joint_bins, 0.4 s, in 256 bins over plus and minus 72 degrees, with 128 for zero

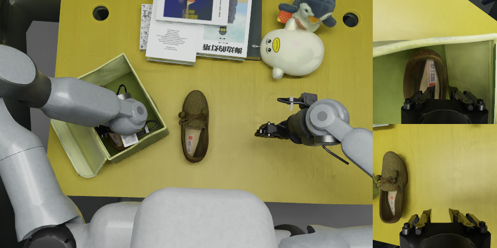R joints 45 6 -105 122 141 -41 37, 291 -238 140, 0 33 -94, 0 -94 -33, 37. L joints 143 65 -61 -112 3 22 54, 293 242 55, -4 33 -94, -43 85 32, 29. Camera 115 -18 1338, 17 1 -99, 3 -100 0

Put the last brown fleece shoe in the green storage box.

128 128 128 128 128 128 128 108 119 129 123 122 122 127 135 85
